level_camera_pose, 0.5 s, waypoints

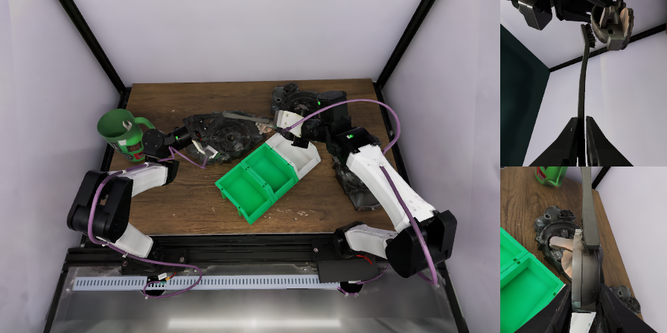R 73 640 464, -71 50 50, 21 -52 83, 22. L -100 609 473, 88 -24 40, 4 89 46, 6. Camera 916, -2 89 46, 100 2 0
R518660366429550550521448583022 L475652368588476540504589546006

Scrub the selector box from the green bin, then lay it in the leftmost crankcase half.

R518660366429550550521448583000 L474653368589479539502590544000
